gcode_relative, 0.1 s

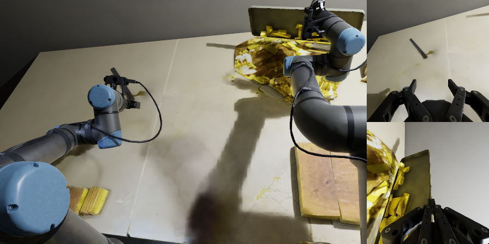R 1023 -391 254, 93 32 -17, 20 -6 98, 4. L 601 339 191, 55 27 -79, 8 -96 -27, 87. Camera 0 -199 937, 54 28 -79, 16 -96 -23

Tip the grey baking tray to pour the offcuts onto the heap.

T1 G91 G1 X-10.4 Y3.3 Z2.6 A-1.2 B-3.9 C0.3 S0.0
T2 G91 G1 X0.0 Y0.0 Z0.0 A0.0 B0.0 C0.0 S87.5
